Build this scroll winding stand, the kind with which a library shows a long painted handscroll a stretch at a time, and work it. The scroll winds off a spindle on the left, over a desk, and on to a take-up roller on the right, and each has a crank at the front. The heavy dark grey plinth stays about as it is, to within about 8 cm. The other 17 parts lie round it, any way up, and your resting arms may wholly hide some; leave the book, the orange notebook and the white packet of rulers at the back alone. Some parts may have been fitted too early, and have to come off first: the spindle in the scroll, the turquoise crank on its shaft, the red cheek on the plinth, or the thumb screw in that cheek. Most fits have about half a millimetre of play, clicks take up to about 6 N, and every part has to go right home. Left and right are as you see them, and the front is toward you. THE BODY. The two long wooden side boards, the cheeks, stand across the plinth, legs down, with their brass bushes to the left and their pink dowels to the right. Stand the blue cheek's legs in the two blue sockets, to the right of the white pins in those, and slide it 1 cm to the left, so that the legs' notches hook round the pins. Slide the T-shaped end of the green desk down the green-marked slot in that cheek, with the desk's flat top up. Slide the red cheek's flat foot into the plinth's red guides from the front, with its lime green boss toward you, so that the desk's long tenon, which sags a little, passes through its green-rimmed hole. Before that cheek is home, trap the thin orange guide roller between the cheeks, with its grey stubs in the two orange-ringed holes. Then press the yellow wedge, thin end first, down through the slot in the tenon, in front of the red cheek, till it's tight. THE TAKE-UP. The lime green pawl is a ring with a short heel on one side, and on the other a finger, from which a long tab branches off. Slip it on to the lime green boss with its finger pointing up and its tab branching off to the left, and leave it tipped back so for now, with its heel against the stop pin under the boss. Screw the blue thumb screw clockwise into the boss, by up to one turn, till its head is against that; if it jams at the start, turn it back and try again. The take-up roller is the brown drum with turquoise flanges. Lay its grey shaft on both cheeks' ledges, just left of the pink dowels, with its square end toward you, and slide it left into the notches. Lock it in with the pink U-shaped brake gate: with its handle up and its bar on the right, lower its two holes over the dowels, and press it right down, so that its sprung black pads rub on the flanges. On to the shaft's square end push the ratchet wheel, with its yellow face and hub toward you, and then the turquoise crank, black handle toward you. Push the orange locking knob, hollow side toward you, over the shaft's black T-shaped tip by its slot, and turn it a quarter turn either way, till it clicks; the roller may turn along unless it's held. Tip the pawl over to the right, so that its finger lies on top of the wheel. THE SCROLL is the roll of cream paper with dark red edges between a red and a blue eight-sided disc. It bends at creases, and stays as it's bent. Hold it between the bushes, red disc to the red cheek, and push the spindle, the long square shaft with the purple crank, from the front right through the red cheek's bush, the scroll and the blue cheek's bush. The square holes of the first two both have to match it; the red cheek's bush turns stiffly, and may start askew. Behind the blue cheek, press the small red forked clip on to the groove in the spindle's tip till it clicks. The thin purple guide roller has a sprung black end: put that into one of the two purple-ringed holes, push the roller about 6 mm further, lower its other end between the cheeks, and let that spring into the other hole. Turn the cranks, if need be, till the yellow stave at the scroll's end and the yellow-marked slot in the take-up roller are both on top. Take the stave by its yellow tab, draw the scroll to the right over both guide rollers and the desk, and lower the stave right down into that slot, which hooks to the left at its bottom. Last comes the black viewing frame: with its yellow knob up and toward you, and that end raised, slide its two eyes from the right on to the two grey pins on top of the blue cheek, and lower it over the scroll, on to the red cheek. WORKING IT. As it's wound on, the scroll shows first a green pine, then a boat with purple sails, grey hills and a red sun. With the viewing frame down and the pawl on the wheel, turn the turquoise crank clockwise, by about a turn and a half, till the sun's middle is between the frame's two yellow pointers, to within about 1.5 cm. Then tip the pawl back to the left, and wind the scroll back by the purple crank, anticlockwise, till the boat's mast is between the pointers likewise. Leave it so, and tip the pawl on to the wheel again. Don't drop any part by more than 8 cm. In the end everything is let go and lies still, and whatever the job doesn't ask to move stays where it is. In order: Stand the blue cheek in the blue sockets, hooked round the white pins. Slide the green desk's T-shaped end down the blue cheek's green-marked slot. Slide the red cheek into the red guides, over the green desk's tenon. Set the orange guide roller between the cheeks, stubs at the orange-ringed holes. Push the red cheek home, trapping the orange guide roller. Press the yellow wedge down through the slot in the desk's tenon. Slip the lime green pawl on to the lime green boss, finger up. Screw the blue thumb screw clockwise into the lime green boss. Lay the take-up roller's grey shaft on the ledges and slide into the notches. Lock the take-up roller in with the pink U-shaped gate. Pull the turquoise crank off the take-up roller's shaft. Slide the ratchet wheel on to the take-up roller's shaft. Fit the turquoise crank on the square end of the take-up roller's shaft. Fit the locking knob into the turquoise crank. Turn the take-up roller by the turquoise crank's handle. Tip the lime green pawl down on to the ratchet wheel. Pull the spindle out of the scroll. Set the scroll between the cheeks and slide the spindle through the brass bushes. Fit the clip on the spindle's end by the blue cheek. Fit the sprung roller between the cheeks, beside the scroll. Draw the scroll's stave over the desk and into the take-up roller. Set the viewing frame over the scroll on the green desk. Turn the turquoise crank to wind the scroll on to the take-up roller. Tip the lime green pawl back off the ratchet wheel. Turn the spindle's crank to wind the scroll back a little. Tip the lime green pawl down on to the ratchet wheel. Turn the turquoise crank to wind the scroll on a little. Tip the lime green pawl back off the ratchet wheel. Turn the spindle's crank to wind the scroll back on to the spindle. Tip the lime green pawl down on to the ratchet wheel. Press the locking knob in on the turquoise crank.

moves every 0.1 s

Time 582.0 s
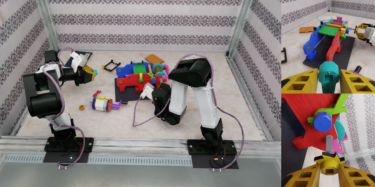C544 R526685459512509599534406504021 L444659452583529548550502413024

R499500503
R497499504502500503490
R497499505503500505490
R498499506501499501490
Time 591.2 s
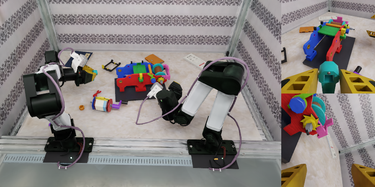C544 R534677447513511598549413504056 L445660451583529548550501413024

R524502484495505503500 L524506499504490502490
R524505485494505500500 L527503504507485503490
R524506485494505499500 L526501510508481502490
R524505486494505499500 L522499515509478501490
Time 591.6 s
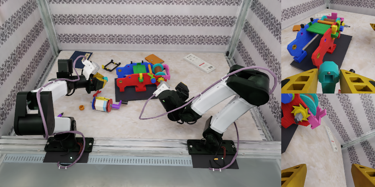C544 R540675443515516598556417505056 L458665446580531552553505415024

R523501487495505500500 L518496519510476500490
R522497488495505501500 L516494520511475500490
R521493488496505503500 L515493520511474500490
R522490488496505504500 L514491520512474499490
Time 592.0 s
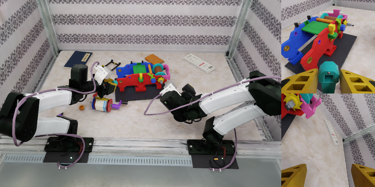C544 R547674439517521596561421506056 L468669446573532561561511421024

R524489487495506504500 L513491521513473498490
R526488487495506504500 L513492521512473498490
R528487486494506505500 L514491520513472497490
R531486484493506506500 L516487520515472495490
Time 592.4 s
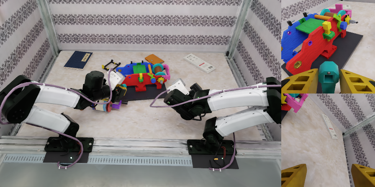C544 R554669435520525595569428504056 L478675445562534570569519430024

R535483483492507509500 L517485519516471494490
R538481483491507511500 L518481519516471493490
R533486486492506508500 L512471520516474490490
R534485487491507508500 L518466520517474488490
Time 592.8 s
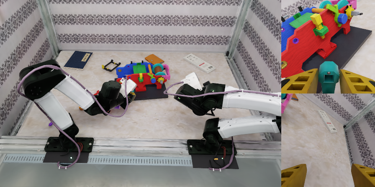C544 R563662431520532593581441503056 L486681446548533581576530443024

R535483487489507508500 L524468518517473487490
R531483489490506508500 L524475513514476489490
R527482490491505508500 L524480511513475490490
R523485492490502505500 L523481510513473490490
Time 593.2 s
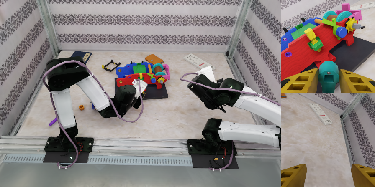C544 R574656428525540588589454496056 L497681447535523591584536458024

R518485494490501505500 L525486508512475491490
R512484497492498505500 L526491505512475493490
R501483501494494506500 L524494504512474494490
R496484504496492506500 L523495503511475494490
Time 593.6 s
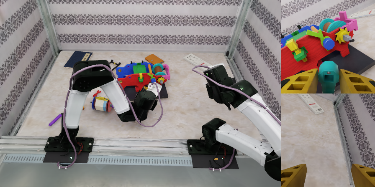C544 R584654425532549581590459489056 L510682448520514597589539476024

R494480507498491507500 L524497501511475496490
R492478509499490507500 L523499500511474497490
R491477510501489507500 L519501499509476498490
R491474513501489508500 L515503498508478500490
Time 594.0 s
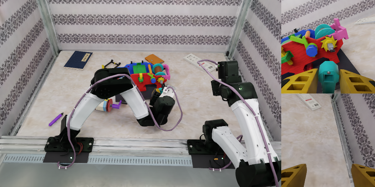C544 R587651424532554577593466485056 L523684448504505600593537494024

R493473516500489509500 L511503498507479501490
R499466521500492513500 L506503502506482502490
R502461525499492516500 L501502505504485501490
R502459531499492518500 L493499513503489500490
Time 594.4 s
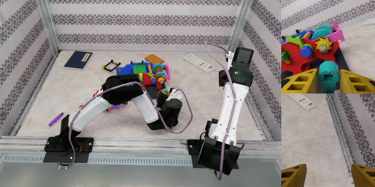C544 R594643426532561572595477477056 L528685449493500600591540506024

R499463533499491519500 L491497520502491499490
R494472529499491516500 L490498520501493499490
R492480525500493513500 L490500516501494499490
R490484523501495510500 L494501509501495499490
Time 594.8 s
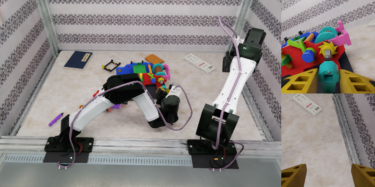C544 R595636434521568570598490481056 L526684454489499599591540511023

R491486522502497508500 L497502503501497498490
R492486522502498507500 L498503502500497498490
R496487519502500505500 L497503502500497498490
R499487516501501504500 L497503502500497499490
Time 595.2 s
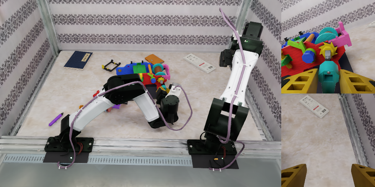C544 R592634439515570570598497483056 L526684454488498599591540511023

R500488515501501503500 L497503502500497499490
R501488514 L497503502
R500489514501500502500 L497503502
R500490513501500502500 L497501502
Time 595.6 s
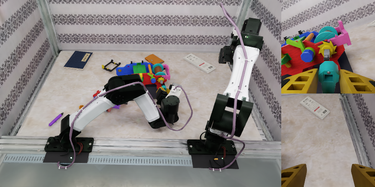C544 R592633442514571570598499481056 L526685454488498599591540512023

R500490511 L498500501
R501492508
R501492506
R501492506
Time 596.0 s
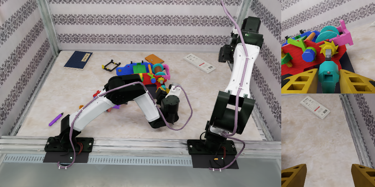C544 R592633443513571569598501481056 L525685454486498599591539513023

R501491506
R501491506
R500493505
R500497504
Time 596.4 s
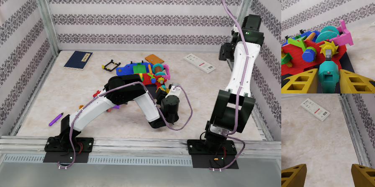C544 R592631444513571569598500481056 L525685454486498599591539513023

R500499502
R500499502
R500498501
R500498501
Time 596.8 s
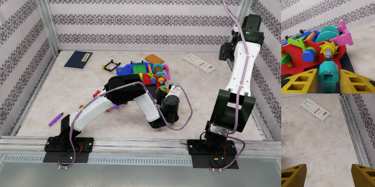C544 R592631444513571569598500481056 L525685454486498599591539513023

R499499501
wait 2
L500500503
L500499506
L499499507
L499499509500499500490
L499499510
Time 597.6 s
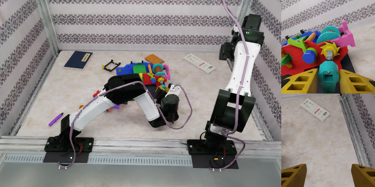C544 R592631444513571570598500481056 L525684456485498599591538515023

L500499509
L500501506
L501502504
L502502502
